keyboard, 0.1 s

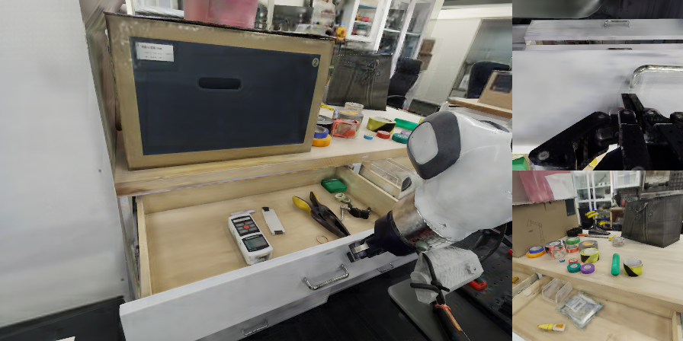R 250 389 383, -19 89 41, -91 -1 -41, 0. Camera 311, 5 47 88, 100 -10 0

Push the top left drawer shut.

> a10 w20 x1
